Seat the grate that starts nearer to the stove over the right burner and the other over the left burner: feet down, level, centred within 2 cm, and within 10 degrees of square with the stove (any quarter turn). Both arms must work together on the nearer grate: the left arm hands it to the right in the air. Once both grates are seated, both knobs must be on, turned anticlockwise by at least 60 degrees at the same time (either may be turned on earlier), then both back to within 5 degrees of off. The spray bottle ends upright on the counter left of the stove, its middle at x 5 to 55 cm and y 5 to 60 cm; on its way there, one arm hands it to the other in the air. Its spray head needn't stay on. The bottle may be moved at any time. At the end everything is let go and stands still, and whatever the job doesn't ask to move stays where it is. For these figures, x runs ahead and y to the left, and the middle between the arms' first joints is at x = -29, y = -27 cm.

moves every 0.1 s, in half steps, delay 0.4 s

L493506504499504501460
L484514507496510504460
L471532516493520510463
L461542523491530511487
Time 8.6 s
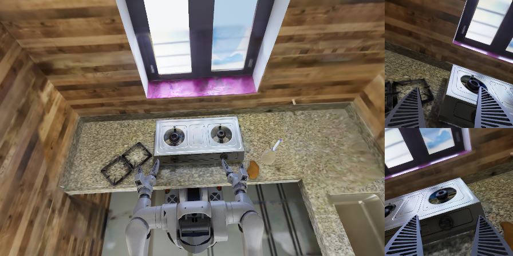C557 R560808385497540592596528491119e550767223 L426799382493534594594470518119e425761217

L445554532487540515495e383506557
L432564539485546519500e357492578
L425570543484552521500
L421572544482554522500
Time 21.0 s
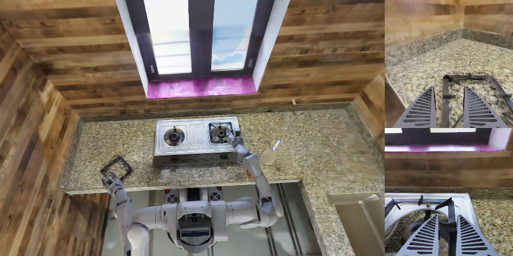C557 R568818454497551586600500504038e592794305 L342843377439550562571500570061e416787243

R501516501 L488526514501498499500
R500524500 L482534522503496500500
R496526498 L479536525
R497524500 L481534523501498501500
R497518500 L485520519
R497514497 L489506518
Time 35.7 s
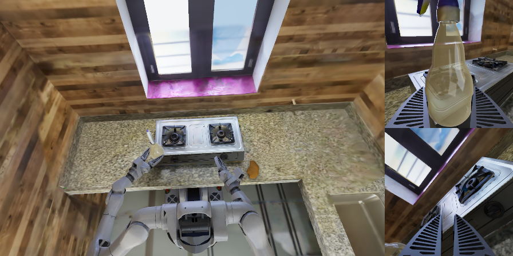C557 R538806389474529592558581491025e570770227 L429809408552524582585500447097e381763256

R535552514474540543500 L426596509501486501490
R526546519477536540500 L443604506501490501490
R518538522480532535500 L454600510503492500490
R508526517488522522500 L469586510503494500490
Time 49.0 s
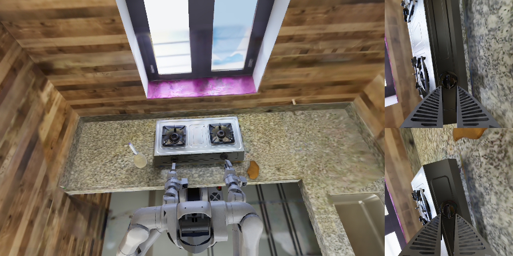C557 R553826391497554584476581447026e542780234 L462826387496555583490583445028e408794262

hold
hold
hold
hold
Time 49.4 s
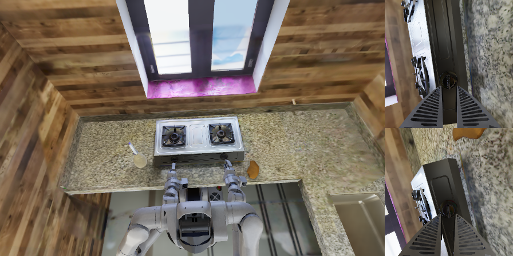C557 R553826391497554584476581447026e542780234 L462826387496555583490583445028e408794262

hold
hold
hold
hold
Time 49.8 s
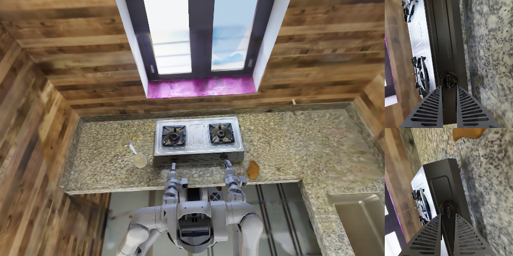C557 R553826391497554584476581447026e542780234 L462826387496555583490583445028e408794262

done
